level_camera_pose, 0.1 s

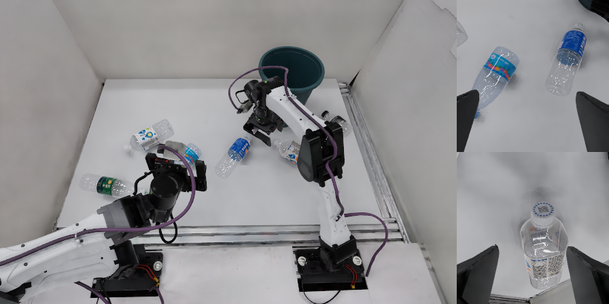R 167 760 529, 15 98 15, 61 -21 77, 66. L -113 628 338, 22 26 94, 98 -8 -20, 94. Camera 854, 0 86 52, 100 -1 0
R542690382515598515561479577066 L472657335522526594598492480094

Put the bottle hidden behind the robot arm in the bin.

R545690382519597512559479578066
